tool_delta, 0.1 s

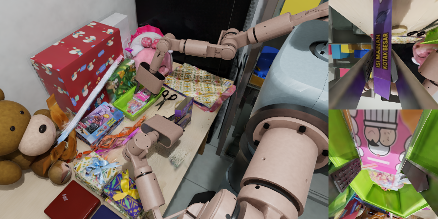R -121 821 834, -35 94 -2, 77 28 -58, 81. L 67 748 624, 56 32 76, -81 1 59, 27. Camera 860, 0 74 67, 100 0 0

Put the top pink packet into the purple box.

R500500500500500500501 L500500500500500500497
